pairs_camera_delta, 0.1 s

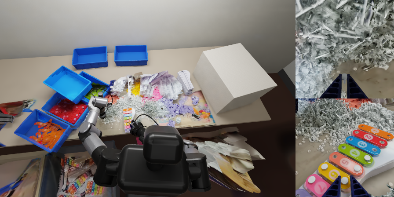R -150 219 1278, -65 -36 67, 70 -61 36, 15. L -426 168 1313, -18 50 84, 69 68 -26, 10. Camera 1284, 2 -48 -88

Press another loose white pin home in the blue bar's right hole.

R: position x=+0 y=-1 z=-3 rotation rx=+0.5 ry=-0.3 rz=-0.4 grip=-12 | L: position x=+16 y=-13 z=-23 rotation rx=+4.7 ry=+0.6 rz=-1.9 grip=-10
